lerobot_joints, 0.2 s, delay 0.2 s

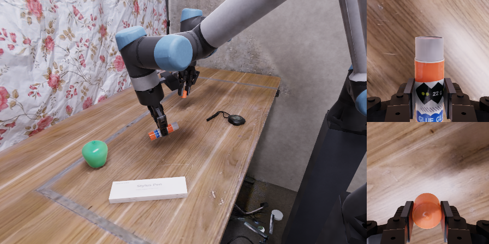R joints -178 -63 97 -127 -83 28, 624 -63 99, 5 11 -99, -43 -90 -13, 25. L joints -193 -65 101 -120 -102 119, 574 199 74, -15 -17 -97, -74 67 0, 25. Camera 253 705 436, 38 -78 -49, -90 -44 0
{"right_j1.pos": -177.5, "right_j2.pos": -63.4, "right_j3.pos": 96.8, "right_j4.pos": -126.7, "right_j5.pos": -83.4, "right_j6.pos": 27.7, "right_grip.pos": 30, "left_j1.pos": -192.9, "left_j2.pos": -64.5, "left_j3.pos": 101.0, "left_j4.pos": -120.0, "left_j5.pos": -101.8, "left_j6.pos": 119.2, "left_grip.pos": 29}

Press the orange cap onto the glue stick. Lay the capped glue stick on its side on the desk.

{"right_j1.pos": -177.1, "right_j2.pos": -72.6, "right_j3.pos": 116.5, "right_j4.pos": -156.3, "right_j5.pos": -54.2, "right_j6.pos": 35.3, "right_grip.pos": 0, "left_j1.pos": -187.2, "left_j2.pos": -56.0, "left_j3.pos": 90.7, "left_j4.pos": -107.9, "left_j5.pos": -130.0, "left_j6.pos": 115.1, "left_grip.pos": 0}
